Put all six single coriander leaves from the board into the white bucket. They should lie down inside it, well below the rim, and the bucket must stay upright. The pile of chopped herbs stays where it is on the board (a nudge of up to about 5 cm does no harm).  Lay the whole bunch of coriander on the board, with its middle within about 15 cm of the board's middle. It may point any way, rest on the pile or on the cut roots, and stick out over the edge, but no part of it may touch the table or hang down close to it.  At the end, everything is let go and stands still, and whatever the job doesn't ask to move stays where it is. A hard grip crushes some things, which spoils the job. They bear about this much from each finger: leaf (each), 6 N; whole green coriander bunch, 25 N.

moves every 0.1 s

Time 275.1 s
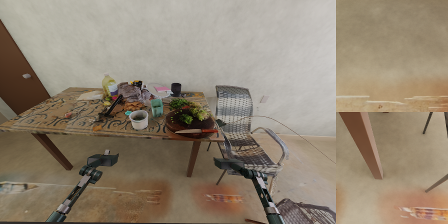C535 R601693374499570572600502501080e606645237 L399690376500567575600503497080e392645237 E500536

R496489498497500500493 L500491499499500500500 B500500498
R491477494493500500493 L498479502498500500500
R489464493491500500500 L498467503496500500500
R485455492489500500500 L498459502495500500500
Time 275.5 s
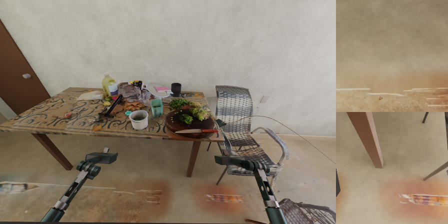C535 R599683371500578562600500500074e604645243 L399682374500572570600503496080e390645240 E500536

R484451492488500500500 L498455503496500499500
R483450492488499501500 L498455503496500499500
R484450493489499500500 L498454504496500500500
R484450493489500500500 L498453505495500500500
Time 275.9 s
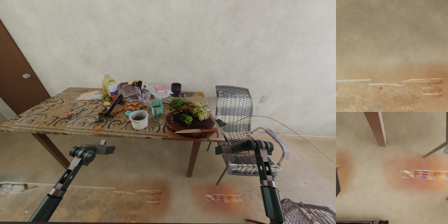C535 R593662366500589545600500499074e601642261 L399665374501578563600502495080e387643251 E500536

R484450493489500500500 L498454508496500500500
R484450492488499500500e499478553 L498454511496500500500
R483450493488499500500e499473553 L498455513496500499500
R485451493489500500500 L497454516496500499500
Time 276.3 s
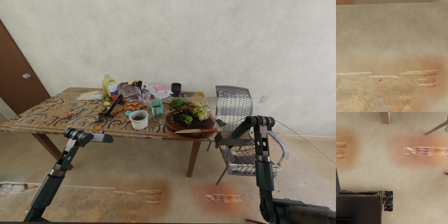C535 R587641362500596527600500499074e598631284 L399647378503583556600501494080e386638269 E500536

R484451492489500500500 L497456518496500500500e506478549
R484451491488499500500 L497456520496499500500e508475548
R484451491488499500500 L497457520496499499500
R485452492489500500500 L497459520496500500500
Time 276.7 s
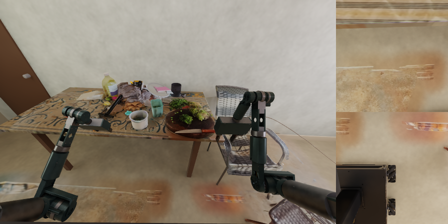C535 R581623358500599510600500499074e594618300 L398633384502587550600501494080e388629286 E500536

R488463494492499500500 L497468515497500500500
R491475496494499500500 L498476511499500499500
R495488497497500500500 L498487506
R498497499 L498493502
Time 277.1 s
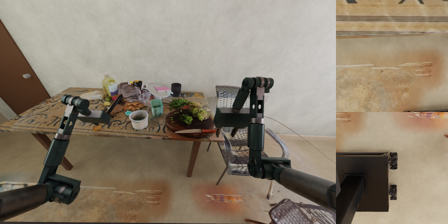C535 R578612356500600501600500499074e592608308 L398625388503588547600500493080e388621295 E500536

R498500499 L498496501
R499500499 L499497501
R499501498 L499496501
L498496501
L499498500
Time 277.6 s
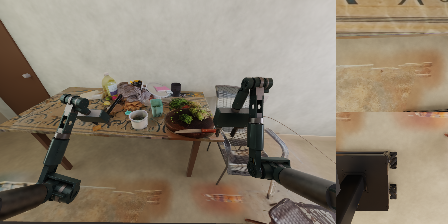C535 R578612356500600501600500499074e591608308 L398624389503588547600500493080e388621296 E500536

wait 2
B505500503
B510500505
B515500507
B518499507
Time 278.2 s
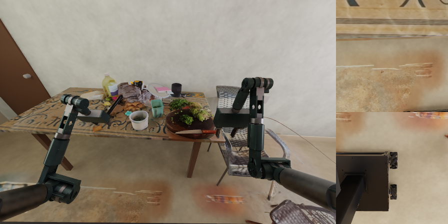C535 R578612357500600501600500499074e591608309 L397624389503588547600500493080e388621296 E500536

B519499509
B519499509
B519499509
B519499509
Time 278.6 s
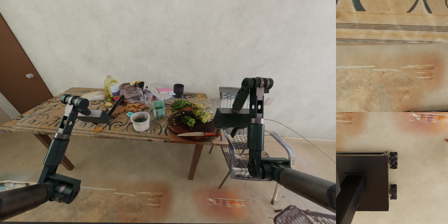C536 R575616351500600501600500499074e589611303 L395627384503588547600500493080e385624291 E500536

B519499508
B519499509
B519499509
B519499509
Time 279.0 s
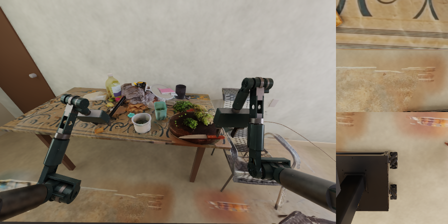C536 R574616355500600501600500498074e587612307 L394628388503588547600500492080e384625296 E500536

B519499509
B519500509
B519500509
B519500509
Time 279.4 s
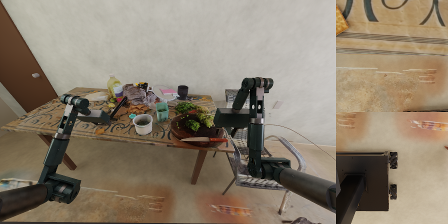C536 R576616356500600501600500497074e589612308 L397628391504588547600500491080e385625299 E500536

B519500509
B519500509
B519500509
B519500508
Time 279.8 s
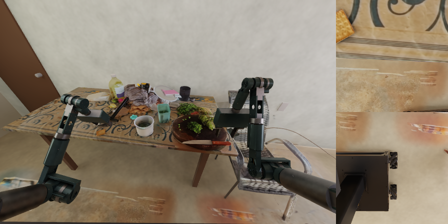C536 R576619360500600501600500498074e590614312 L396630394503588547600500493080e386627301 E500536

B519501509
B520501509
B520501509
B520501509
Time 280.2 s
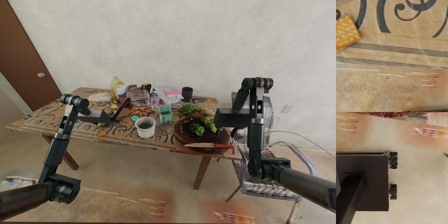C536 R578611357500600501600500498074e591607309 L399623392504588547600500492080e388620299 E500536

B519500509
B519500509
B519500509
B519501508
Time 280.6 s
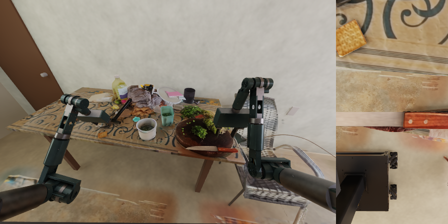C535 R579611358500600501600500498074e592607309 L399623391503588547600500492080e388620299 E500536

B519501508
B519501509
B519501509
B519501509
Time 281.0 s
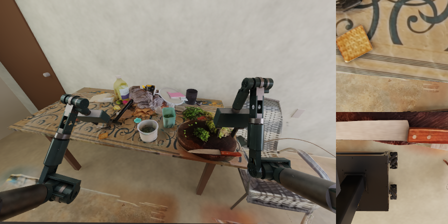C536 R581616355500600501600500499074e594612307 L401627387503588547600500493080e391625294 E500536

B519501509
B519500509
B519500509
B519500509
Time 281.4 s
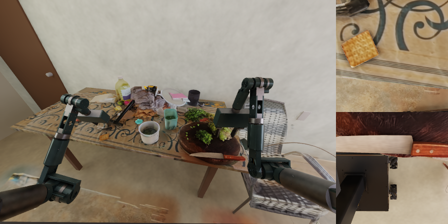C534 R578611358500600501600500498074e591607310 L398623393504588547600500492080e387620300 E500536

B519501509
B520501509
B520501509
B520501509
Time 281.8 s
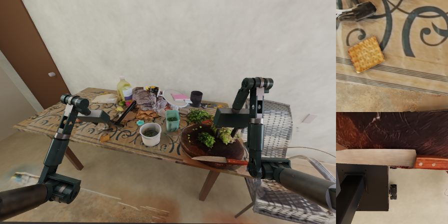C535 R578613358500600501600500499074e592609310 L398625390503588547600500493080e389622297 E500536

B519500508
B519500509
B519500509
B519501509
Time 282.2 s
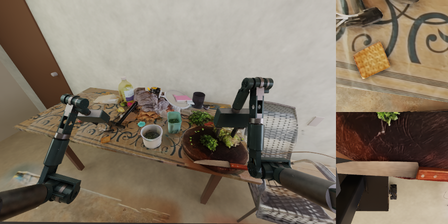C536 R578616360500600501600500500074e592612312 L398628391503588547600500494080e389625298 E500536

B519501509
B519501509
B519501509
B519501509
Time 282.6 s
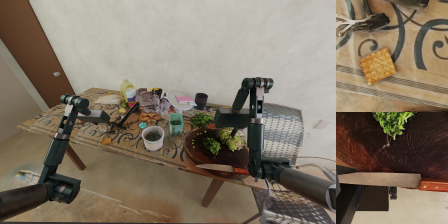C536 R577614364500600501600500499074e591610316 L397626396503588547600500493080e388623303 E500536

B519500509
B520500508
B520500508
B520501509
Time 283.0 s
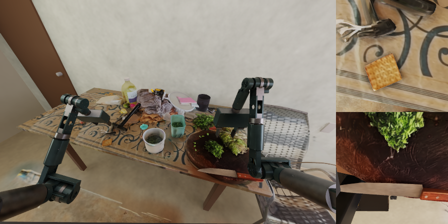C536 R581615360500600501600500498074e594611312 L401627394503588547600500492080e391624301 E500536

B519501509
B519501509
B519500509
B519500509
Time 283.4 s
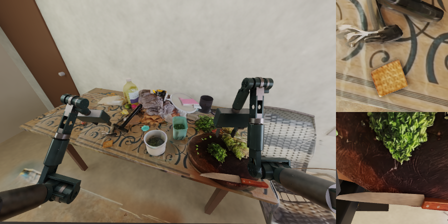C536 R579617353500600501600500499074e592613305 L399629386503588547600500493080e389626294 E500536

B519500509
B519501509
B519501509
B519501509
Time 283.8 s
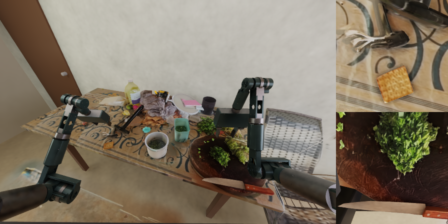C535 R577613358500600501600500499074e591609310 L397625391503588547600500493080e388622298 E500536

B520500509
B520500508
B520500509
B519501509
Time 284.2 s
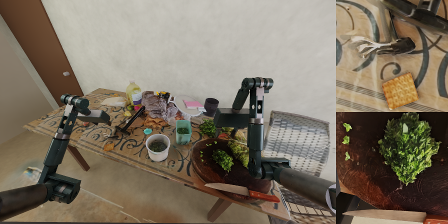C536 R577617356500600501600500499074e591613308 L397629388503588547600500493080e388626295 E500536

B519501509
B519501509
B519500509
B519500508
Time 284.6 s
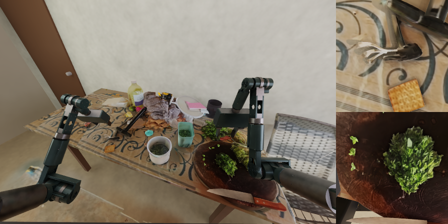C536 R580613360500600501600500499074e594609312 L400625393503588547600500493080e390622300 E500536

B519500509
B519500509
B520501509
B520501509
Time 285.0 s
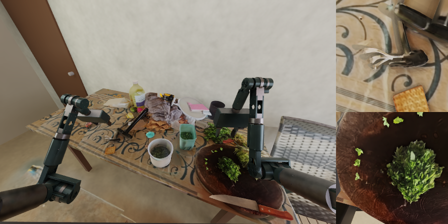C535 R578614356500600501600500499074e591610308 L398626389503588547600500493080e388623296 E500536

B520501509
B519500509
B519500509
B519500509
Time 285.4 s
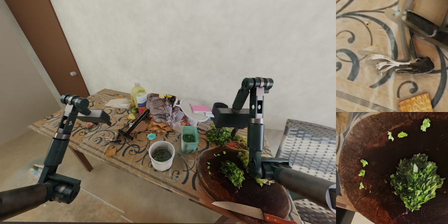C536 R578616359500600501600500498074e592612311 L398628392503588547600500493080e388625299 E500536

B519500508
B520501508
B519501509
B519501509
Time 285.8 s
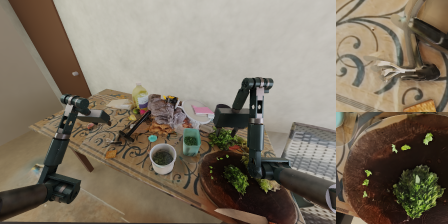C535 R579613360500600501600500498074e592609312 L399625394503588547600500493080e389622301 E500536

B519500509
B519500509
B515500506
B510500504
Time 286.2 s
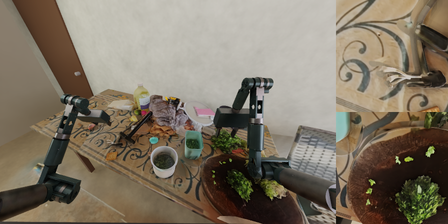C536 R579620357500600501600500499074e592616309 L399632389503588547600500493080e389629296 E500536

B505501502
hold
hold
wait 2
R503509500500503501500e502506496
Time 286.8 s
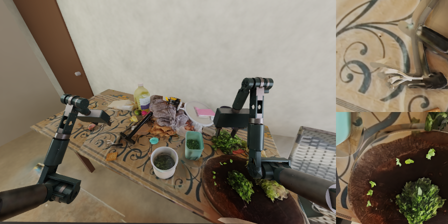C535 R582608359500600500600500498074e596605310 L402619391503588547600500493080e392616299 E500536

R513533498500510502500e508523483
R526559493499518502500e514540467
R535574485498523500500e517548454
R539573479499524499500e518546449
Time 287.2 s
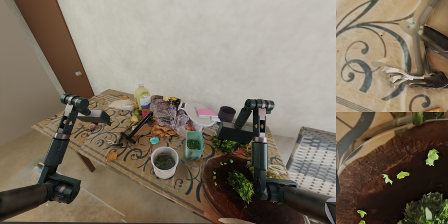C535 R593632355499600501596502471074e601619297 L402619391503588547600500493080e392616299 E500536

R535563476499521499500e516537451
R524539481499513498500e510522468
R510516491499505499500e504508487
R502503498
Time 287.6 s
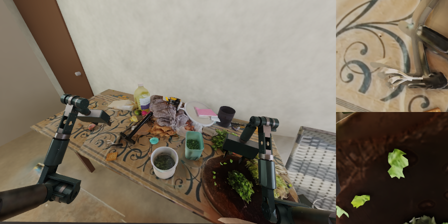C535 R601646350500600500590500456074e605628285 L402619391503588547600500493080e392616299 E500536

hold
hold
hold
R500501500500500500460
R500503500500500500460
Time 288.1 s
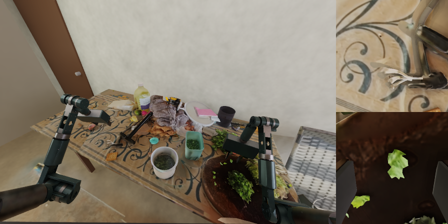C535 R601646350500600500590500456045e605628285 L402619391503588547600500493080e392616299 E500536

R500503500500500500476
R501503500500500500489
R501503500
R500503500
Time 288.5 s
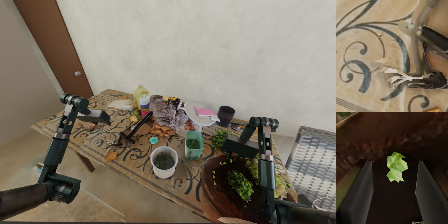C535 R601647350500600501590500455028e605628284 L402619391503588547600500493080e392616299 E500536

R500503500
R500503500e507500499
R500503500e507500499
R501503500
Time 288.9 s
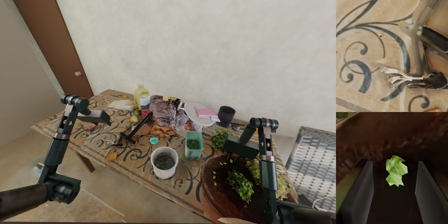C535 R602648350500600501589500455028e607629284 L402619391503588547600500493080e392616299 E500536

R501503500
R501503500
R500503500
R500503500
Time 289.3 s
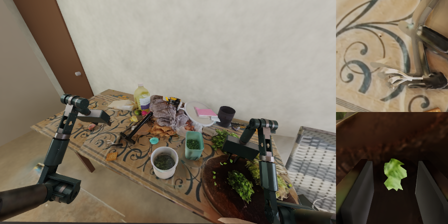C535 R602649350500600501589500455028e607629283 L402619391503588547600500493080e392616299 E500536

R500503500
R500503500
R500504500
R500504500e506500499
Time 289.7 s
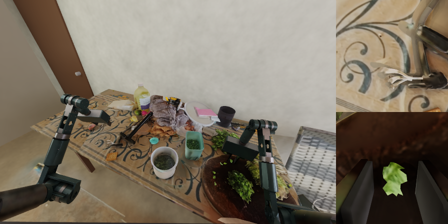C535 R602651350500600501589500455028e607629282 L402619391503588547600500493080e392616299 E500536

R500503500e507500499
R501503500
R500503499
R500503499
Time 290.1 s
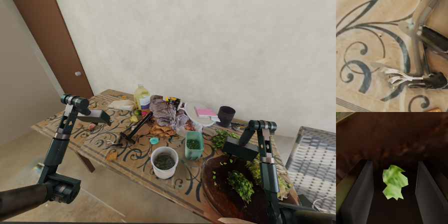C535 R602652350500600501589500455028e608630282 L402619391503588547600500493080e392616299 E500536

R500500500
R500500500
hold
R500500500
R500499500
hold
R500500500500500500486
R500500500500500500486
